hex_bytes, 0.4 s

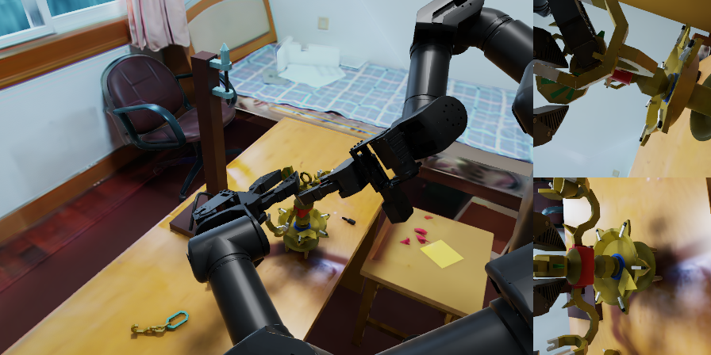R 90 575 686, -55 70 45, -64 0 -77, 34. L 47 546 710, 64 0 77, -72 35 60, 45. Camera 760, 0 61 79, 100 0 0

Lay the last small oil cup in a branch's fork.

8098056977F67FF7F3AD88027FB6AE800800800924
